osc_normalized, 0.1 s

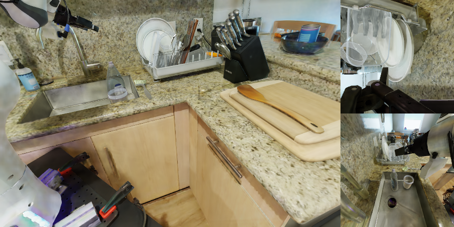R 549 367 446, 87 -3 -49, 5 100 3, 89. Camera 44 -436 522, 66 51 -55, 57 -82 -7

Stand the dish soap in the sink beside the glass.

[0.000, 0.000, 0.000, -0.005, 0.001, -0.006, -0.99]
